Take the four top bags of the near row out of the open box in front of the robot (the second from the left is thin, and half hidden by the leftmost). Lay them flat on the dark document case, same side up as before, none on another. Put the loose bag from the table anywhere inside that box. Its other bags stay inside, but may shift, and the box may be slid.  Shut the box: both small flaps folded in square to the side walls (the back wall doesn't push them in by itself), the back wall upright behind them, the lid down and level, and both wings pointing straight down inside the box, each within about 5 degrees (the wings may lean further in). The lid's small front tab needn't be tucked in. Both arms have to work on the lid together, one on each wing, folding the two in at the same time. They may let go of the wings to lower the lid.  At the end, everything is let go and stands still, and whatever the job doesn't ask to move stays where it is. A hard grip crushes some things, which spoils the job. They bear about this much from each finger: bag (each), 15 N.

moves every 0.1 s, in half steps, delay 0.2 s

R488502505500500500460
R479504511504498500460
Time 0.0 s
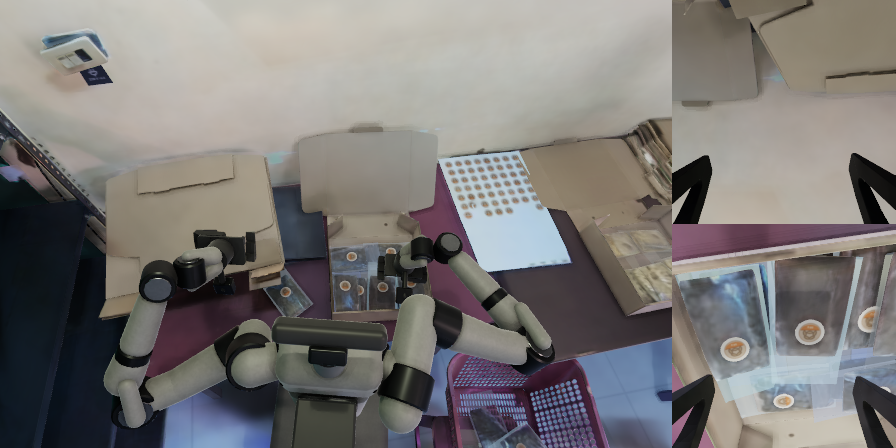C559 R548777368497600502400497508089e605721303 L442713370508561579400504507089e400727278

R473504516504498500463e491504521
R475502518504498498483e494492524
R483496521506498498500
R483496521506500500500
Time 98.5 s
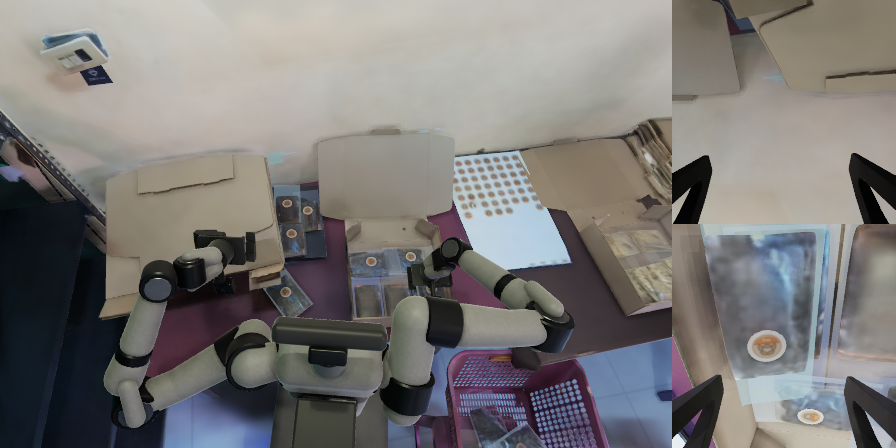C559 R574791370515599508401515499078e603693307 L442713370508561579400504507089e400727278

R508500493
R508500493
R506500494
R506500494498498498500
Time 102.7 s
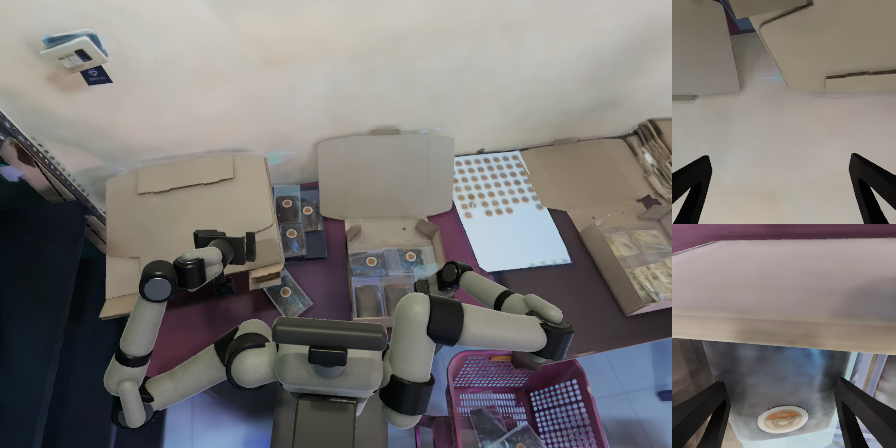C559 R580805365516598514401516500065e604697305 L442713370508561579400504507089e400727278

R500500498500500500508
hold
hold
hold
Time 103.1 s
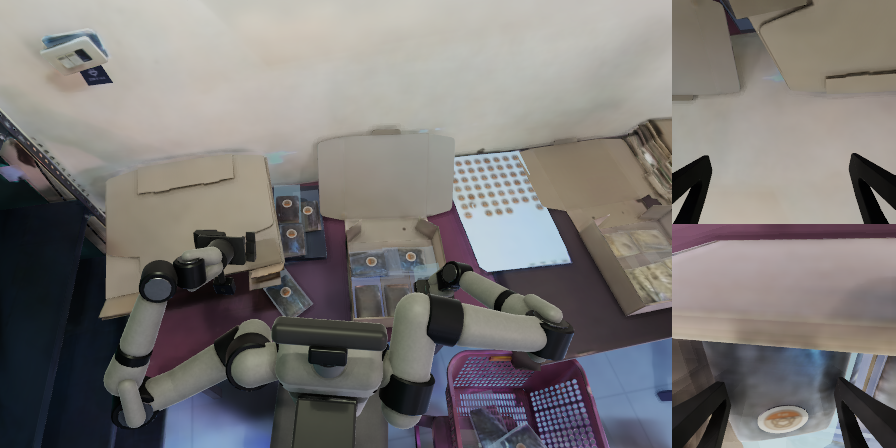C559 R580805365516598514401516500065e604697305 L442713370508561579400504507089e400727278

R498488500
R496478502
R494470502
R497466508
R489472509
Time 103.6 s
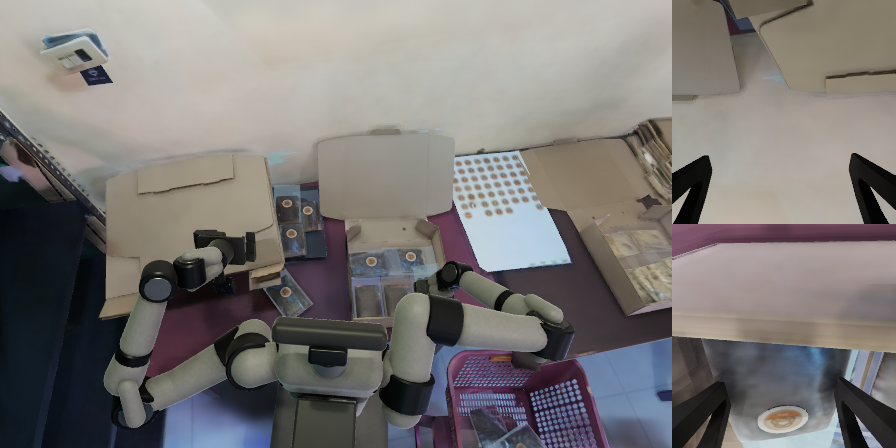C559 R579803365516598514401516500065e604696304 L442713370508561579400504507089e400727278

R481476509
R473474512
R473474512
R471474512
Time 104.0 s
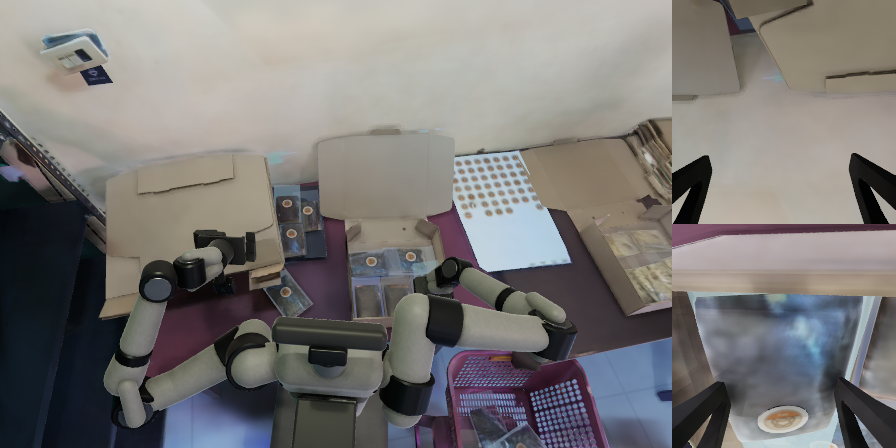C559 R578799366517598514401517501065e604694304 L442713370508561579400504507089e400727278

R473476512
R477480512
R475482510
R471484510
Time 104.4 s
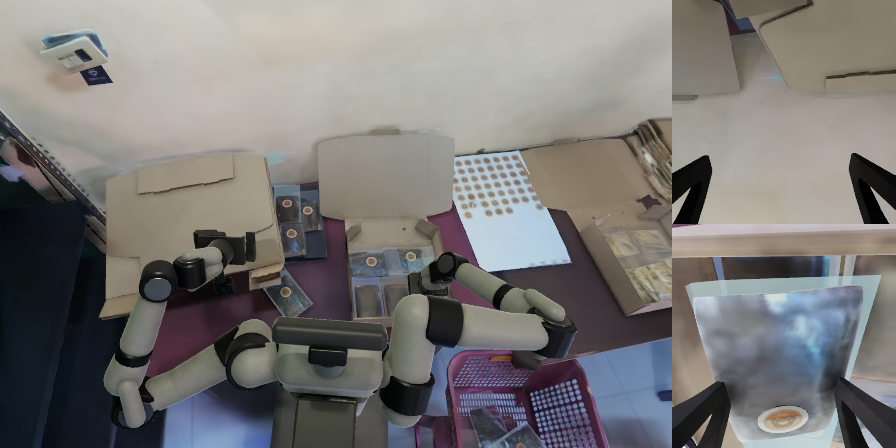C559 R573796367517598514401517501065e604694305 L442713370508561579400504507089e400727278

R465484512
R465484512
R465484512
R467484514
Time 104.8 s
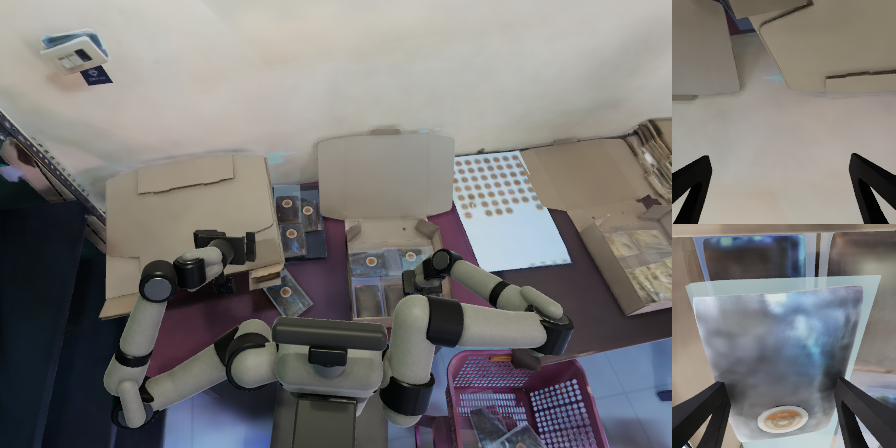C559 R568794368517598513402517500065e603695307 L442713370508561579400504507089e400727278

R467484514
R469484512
R467484512
R467486512
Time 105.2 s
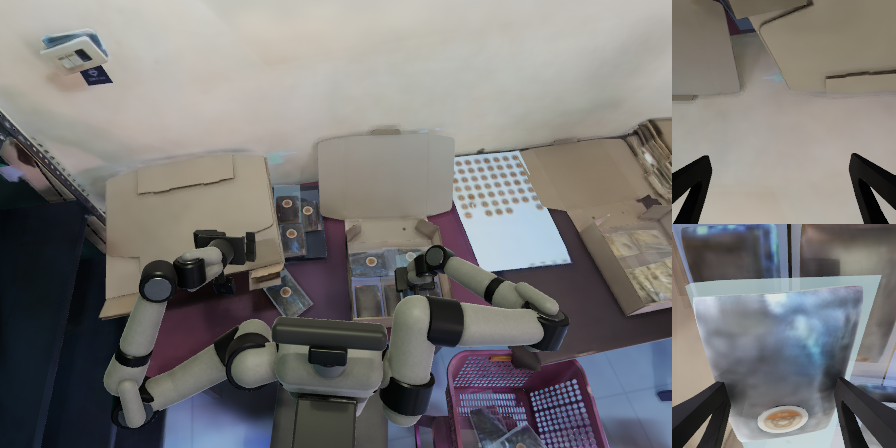C559 R563792370517598513402517500065e603696309 L442713370508561579400504507089e400727278

R465484512
R467484510
R467484510
R467484512
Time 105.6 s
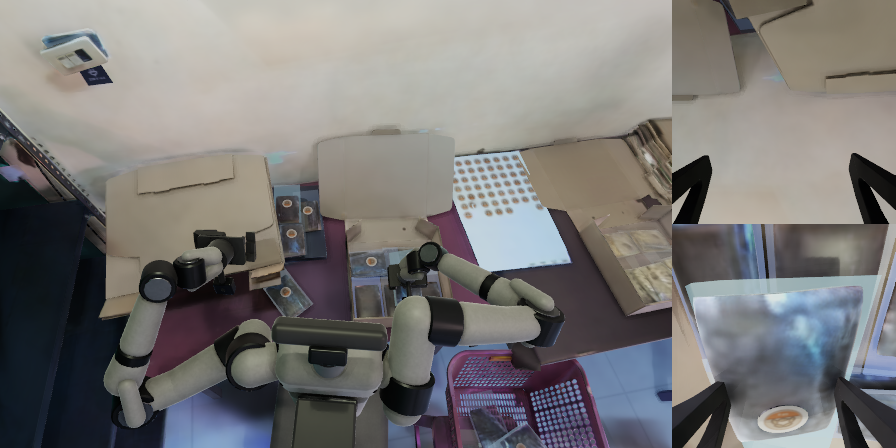C559 R557791371517598513402517500065e602698312 L442713370508561579400504507089e400727278

R465484512
R469484512
R469486512
R469486512
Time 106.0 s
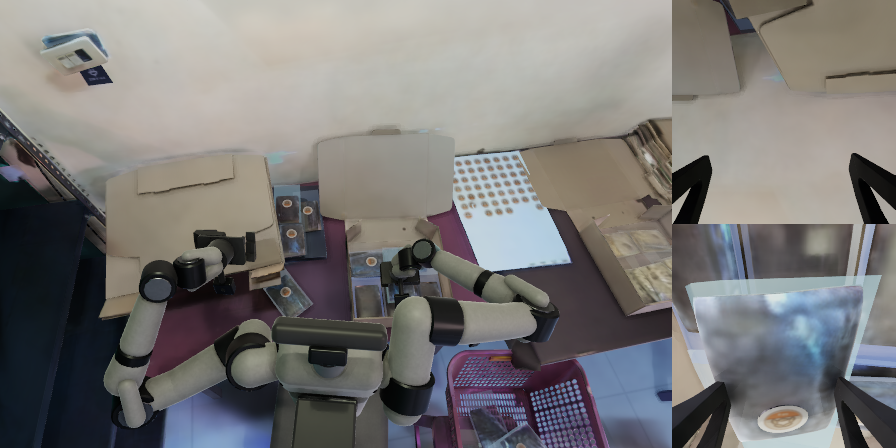C559 R552789373517598513401517500065e601699314 L442713370508561579400504507089e400727278

R467486512
R469486512
R469486512
R471488512
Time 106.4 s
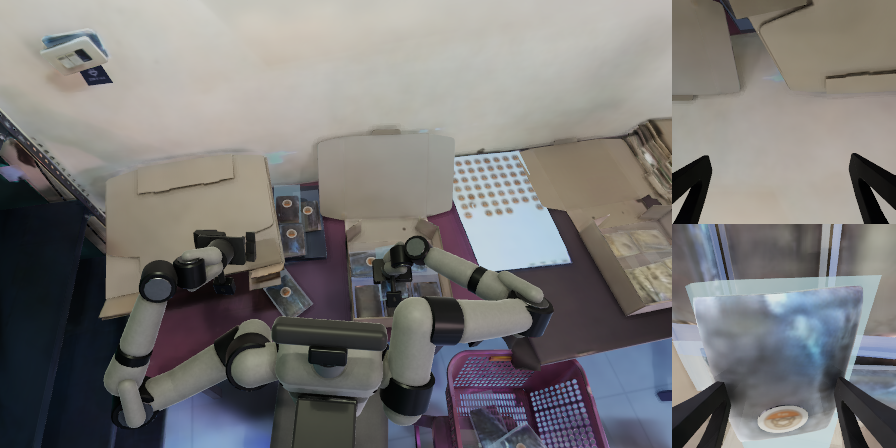C559 R546788374517598514401517500065e599701317 L442713370508561579400504507089e400727278

R471488512
R473488512
R473490512500500502500
R473492514
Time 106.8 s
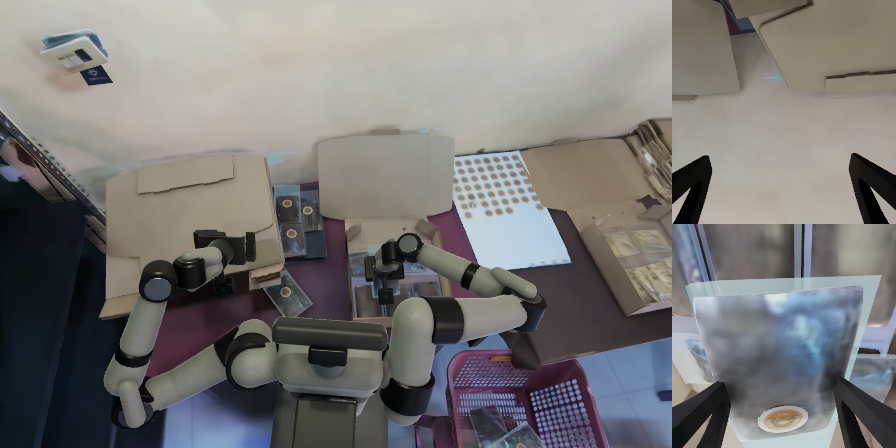C559 R540786376516598514401517500065e598703321 L442713370508561579400504507089e400727278

R471490516
R469488516
R471490516502498502500
R471490516
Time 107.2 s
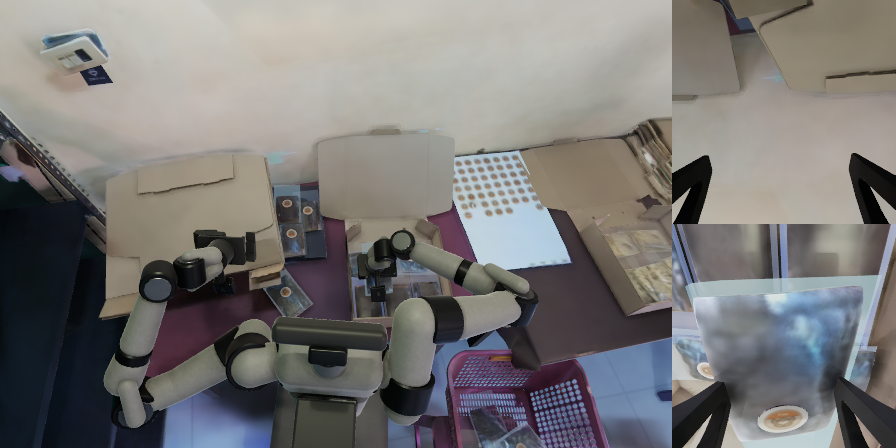C559 R535786377516598513401516499065e596705324 L442713370508561579400504507089e400727278

R471490516
R473490514
R473490516
R473492516500498502500
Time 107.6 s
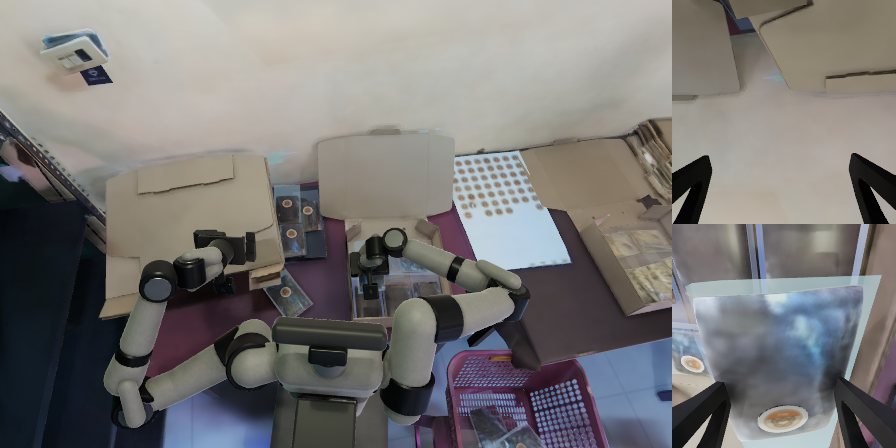C559 R529785379515598513401516498065e593707328 L442713370508561579400504507089e400727278

R469492516e480490523
R469490518e478486526
R467490518
R467490516
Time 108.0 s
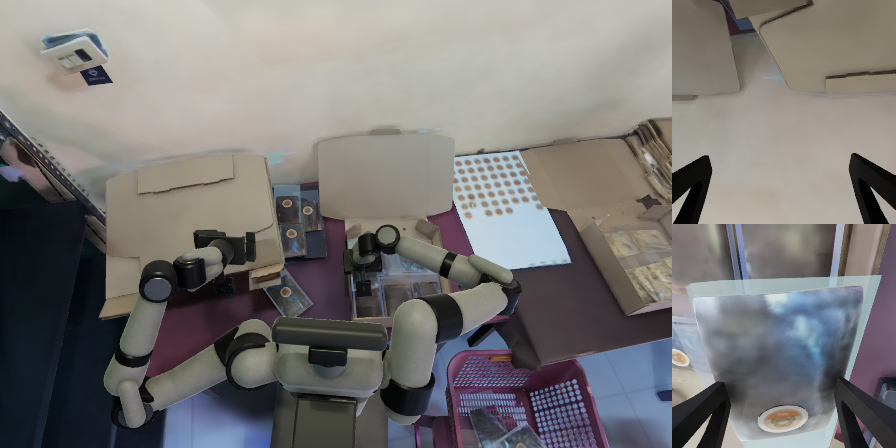C559 R524785381515598513401516498065e590709331 L442713370508561579400504507089e400727278

R469494512500498502500
R473494512
R473494514e479486519
R471496514e477484522
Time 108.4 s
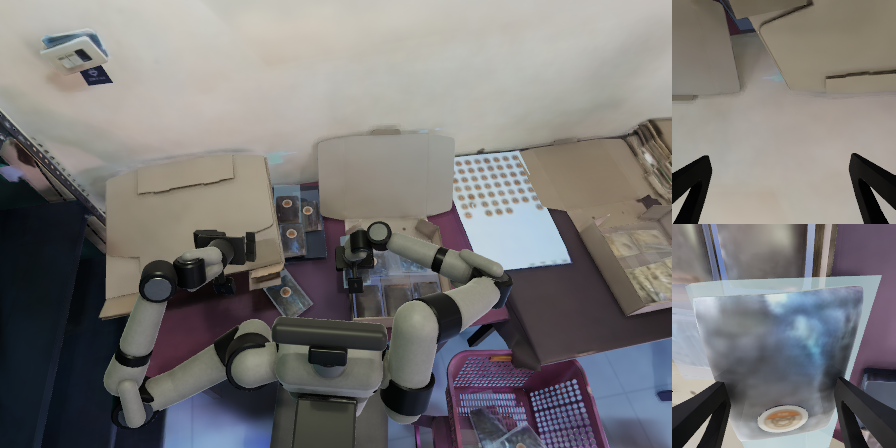C559 R518785383514598514401515497065e586709335 L442713370508561579400504507089e400727278

R469492518502498504500
R465492516
R467494516
R467494514e473492520
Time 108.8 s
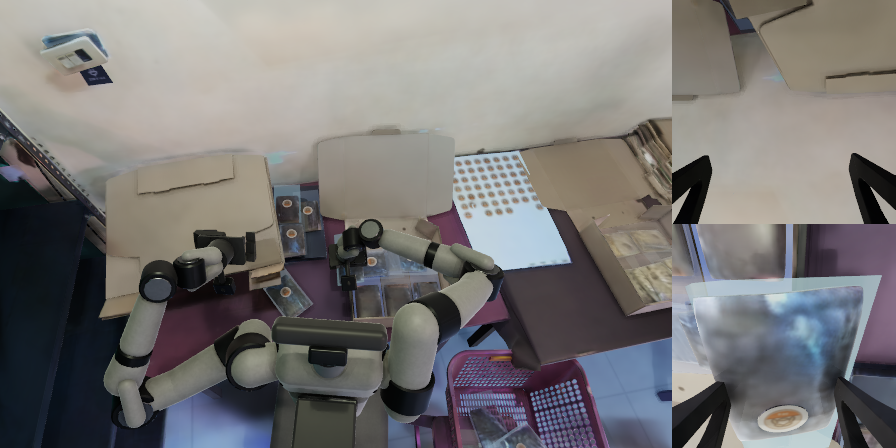C559 R514785385514598514401514496065e582708339 L442713370508561579400504507089e400727278

R469494516500498502500e473486520
R471492516
R471498516
R471504512
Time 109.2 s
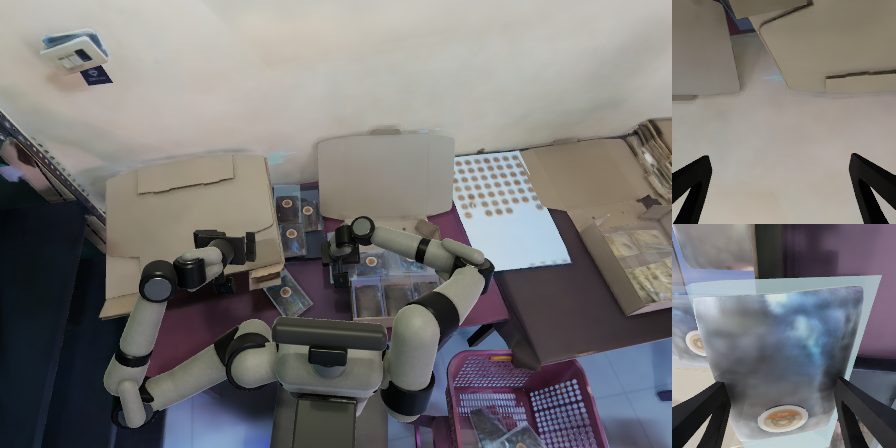C559 R508786388513598514401514496065e577708342 L442713370508561579400504507089e400727278

R473506516500498504500
R473508516e475498516
R473506520e473496516
R471502518502496502500
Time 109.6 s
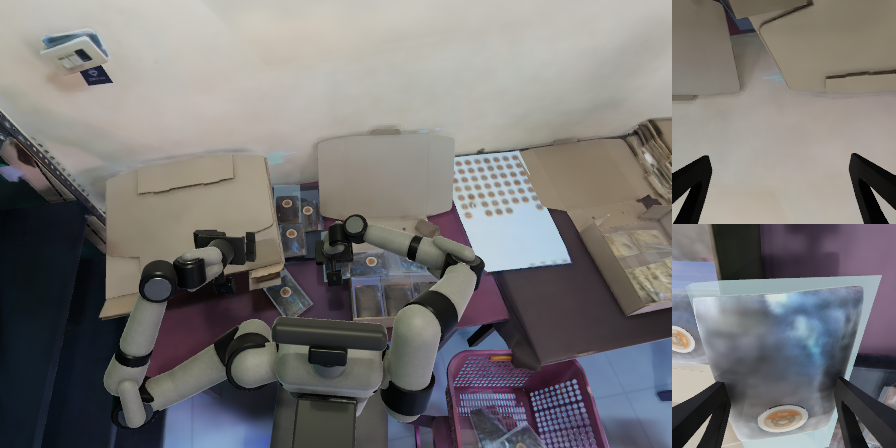C559 R503788390512598513401512495065e573710345 L442713370508561579400504507089e400727278

R469504518
R475504516
R477508514
R477510518
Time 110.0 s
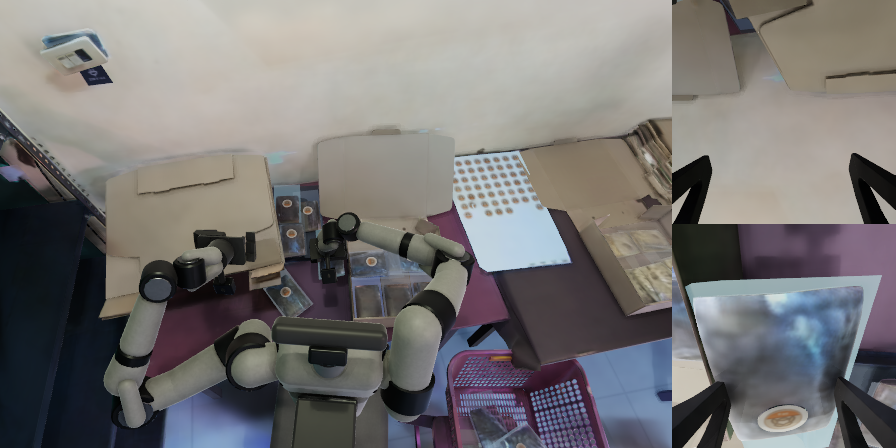C559 R499790392512598514401512495065e568711348 L442713370508561579400504507089e400727278

R475510522500496504500
R475510520
R475510520
R475510518
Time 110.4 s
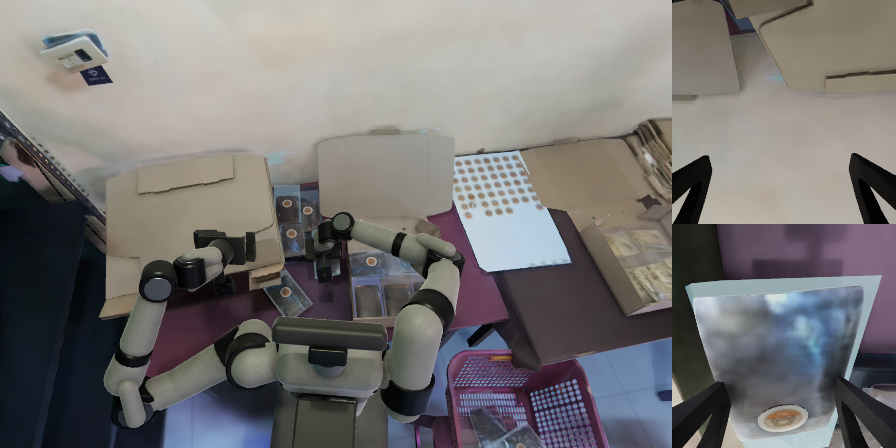C559 R496794395511598513401512493065e564714349 L442713370508561579400504507089e400727278

R473510520
R475508518500498504500
R477508520
R482510523
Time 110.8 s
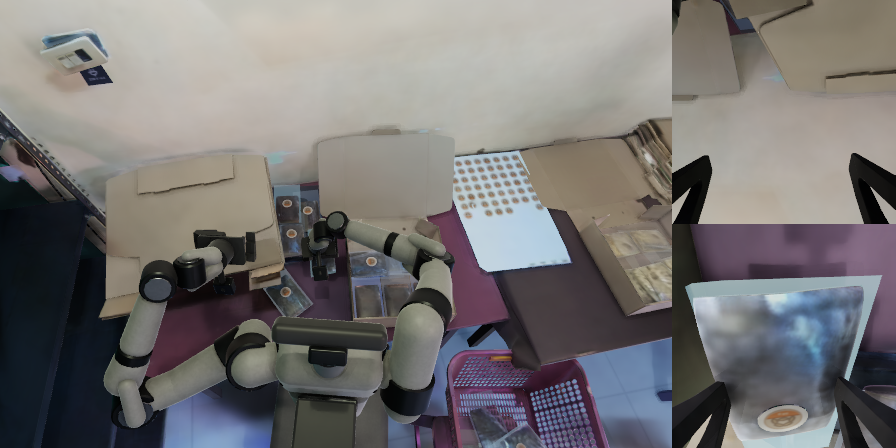C559 R492798398511599513401512493065e559717351 L442713370508561579400504507089e400727278

R482510525502498504500
R479510521
R479510521
R480510523
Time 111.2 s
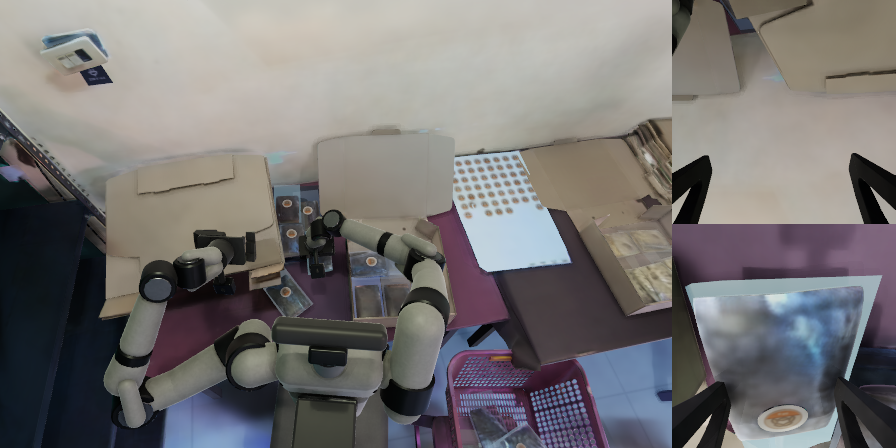C559 R489801402510599514401511492065e554719352 L442713370508561579400504507089e400727278

R483504515
R487498519
R490496527
R492498535
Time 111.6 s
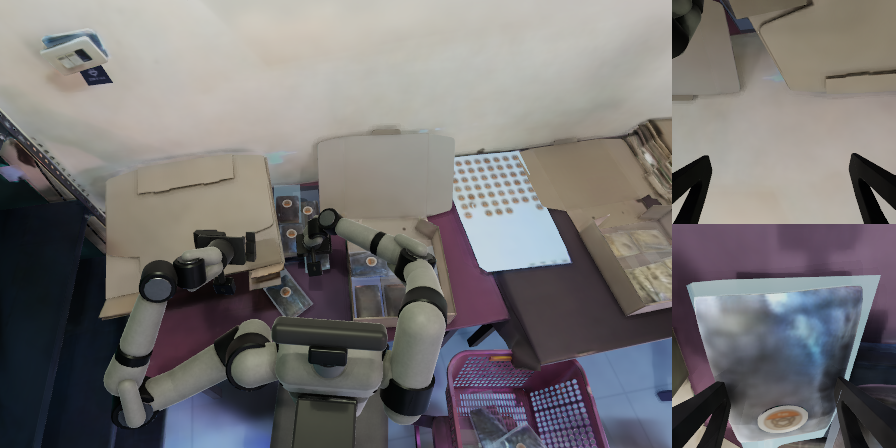C559 R487804405510599514401511492065e549720352 L442713370508561579400504507089e400727278

R490498527
R490496525
R492496523
R494494522
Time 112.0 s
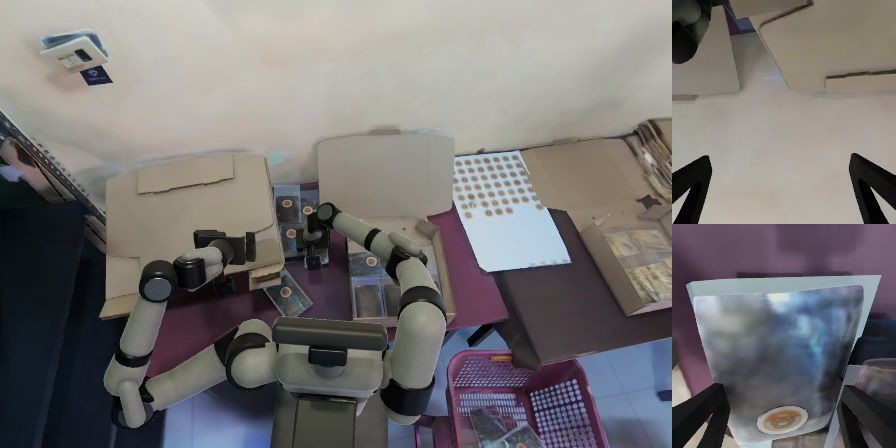C559 R486805410509598514401511492065e544720354 L442713370508561579400504507089e400727278

R493494521
R493494519
R493494519
R495494516
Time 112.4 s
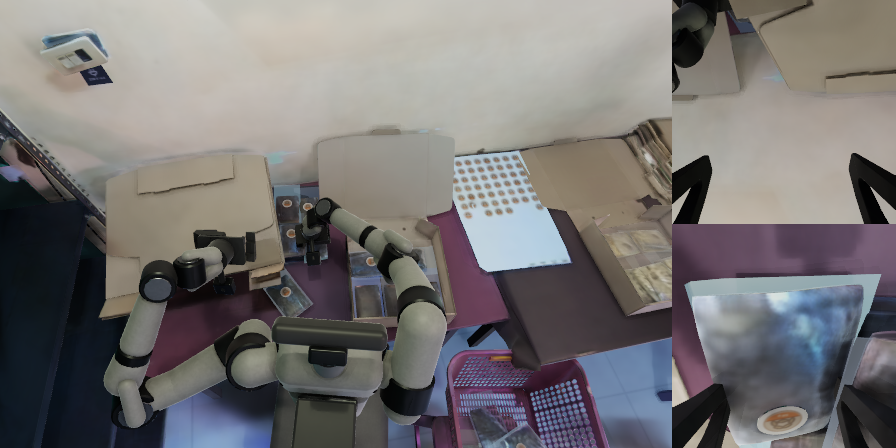C559 R486805414509599514401511492065e539719354 L442713370508561579400504507089e400727278

R495494514
R495494512
R495494512
R495494512
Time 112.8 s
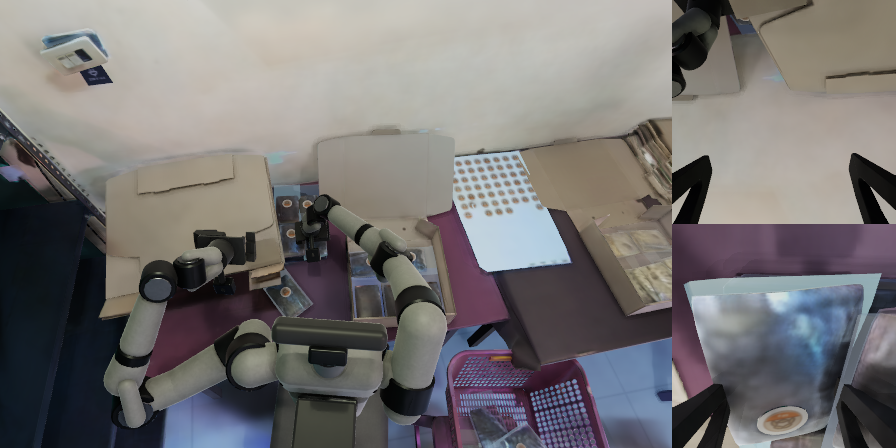C559 R486805417509599515401510492065e535718355 L442713370508561579400504507089e400727278

R495494512
R493494511
R492494505
R492494497
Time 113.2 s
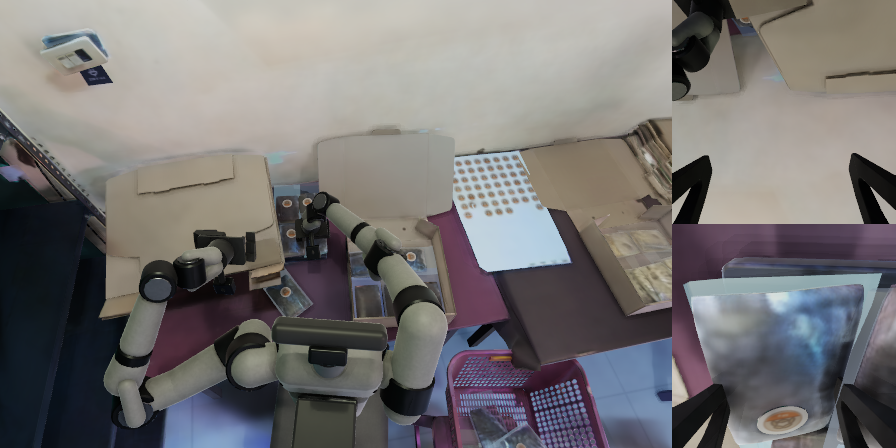C559 R486805419510598515401511492064e532717355 L442713370508561579400504507089e400727278

R495496492
R497496492
R504498496
R502498496
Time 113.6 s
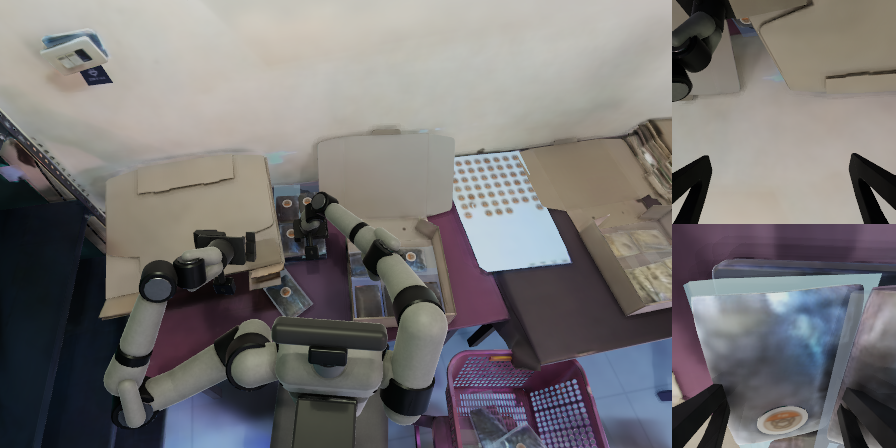C559 R484805418508599515401510491064e531717355 L442713370508561579400504507089e400727278

R500498494
R500498496
hold
R500498500498500502517
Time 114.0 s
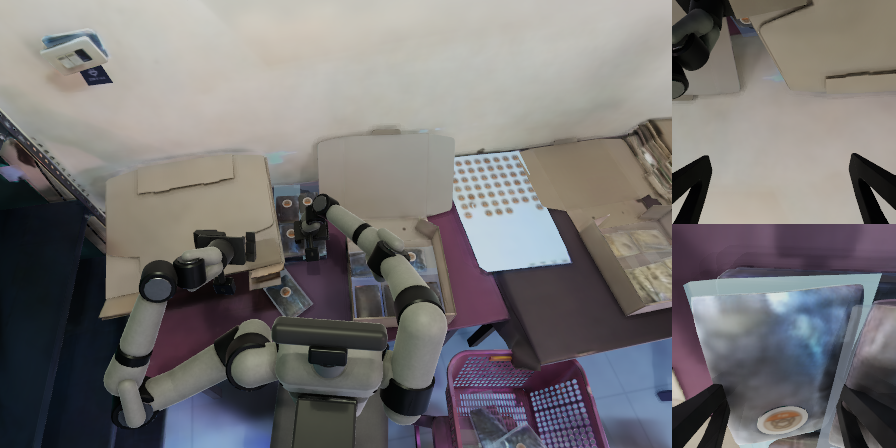C559 R485805417509598515401510491064e534718355 L442713370508561579400504507089e400727278

R500498500498500502517
R500496498500500502511
R500498498
hold
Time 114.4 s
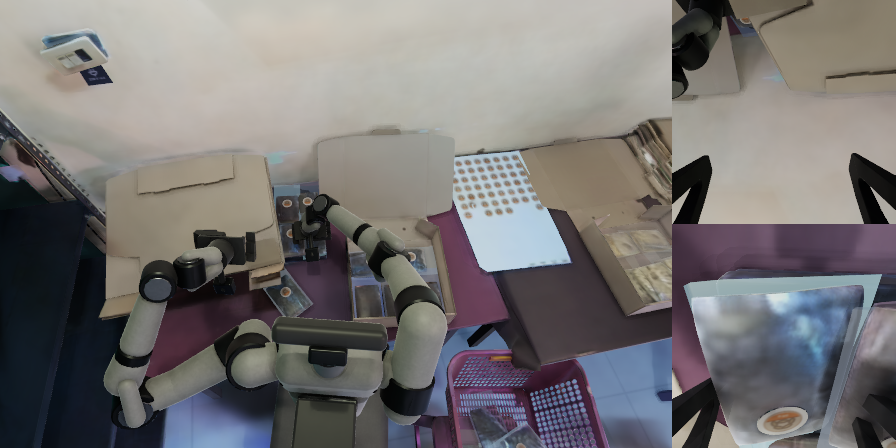C559 R485805417508599515401510491080e534718355 L442713370508561579400504507089e400727278

hold
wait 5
R500488498
R502476496
R506470496
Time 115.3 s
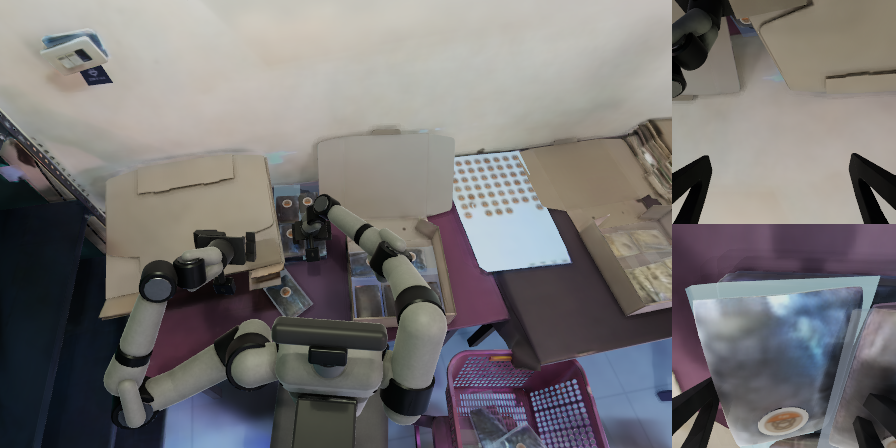C559 R485805417507599515401509491080e536718355 L442713370508561579400504507089e400727278

R510476499
R509488489502494500500
R506492478506490502500
R504494472506488504500
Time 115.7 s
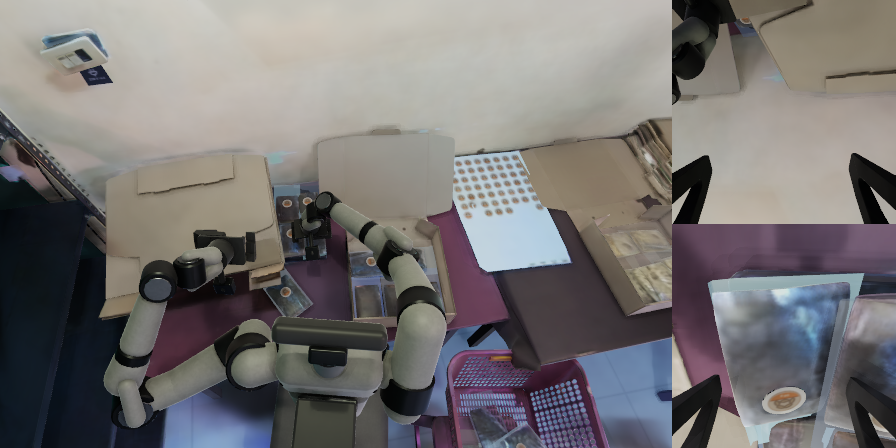C559 R485800416507599515401508491080e540717355 L442713370508561579400504507089e400727278

R510494475506490504500
R509494481506492504500
R504496478506492506500
R502498476506490506500
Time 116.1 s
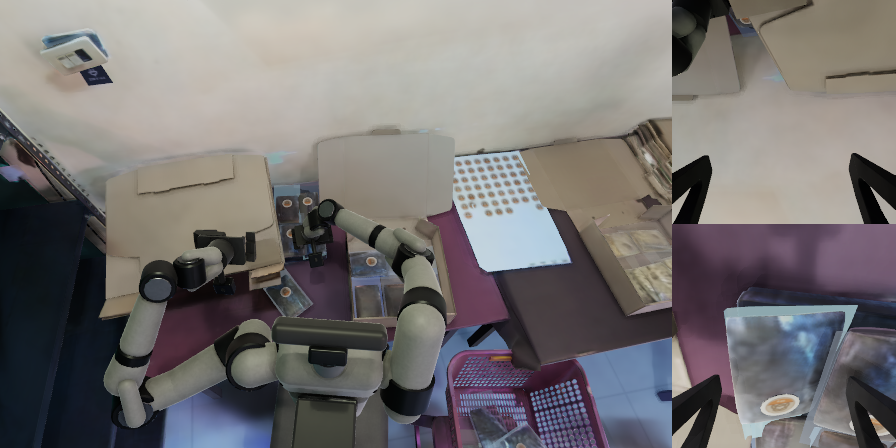C559 R485798410504598520402507483080e549717353 L442713370508561579400504507089e400727278

R504502472506486506500
R506502476508486505500
R505500480508490503500
R505502480508490503510
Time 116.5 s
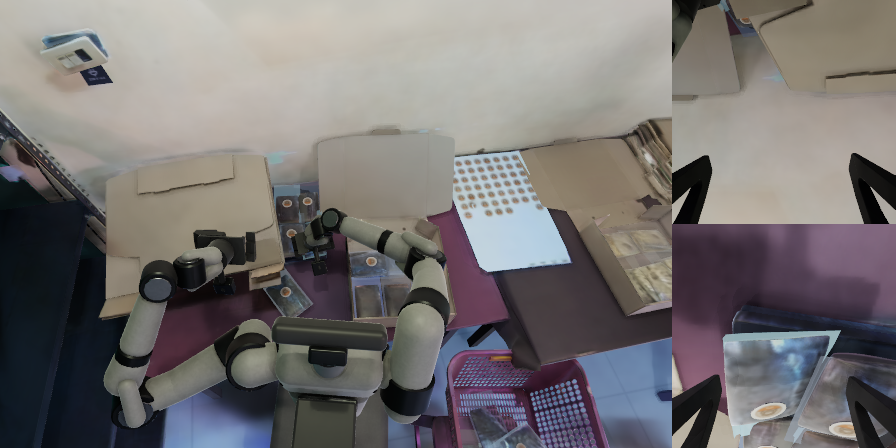C559 R485798405497597524403503475080e556717352 L442713370508561579400504507089e400727278

R500502476508488505510
R500504472506486506507
R500504474508488505500
R501504480506490506500e523512486
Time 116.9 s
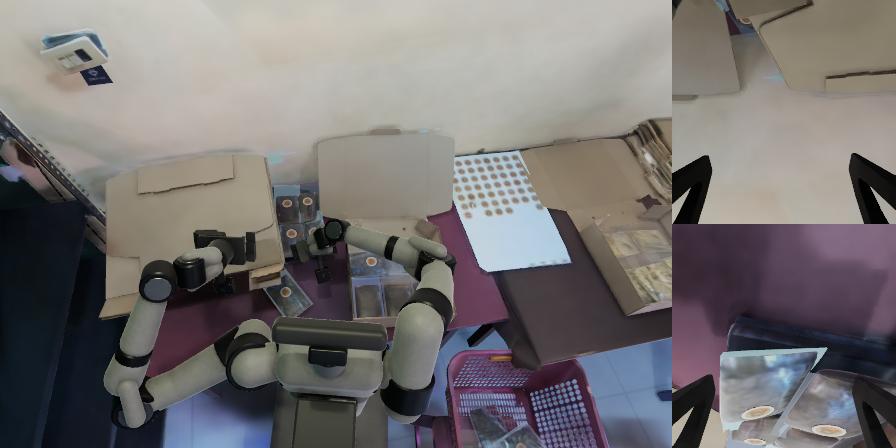C559 R485798400492595529405502468089e561717349 L442713370508561579400504507089e400727278

R498506476506490506500e521516487
R496510472506488504500
R492508472506486506500
R492512470506486506500
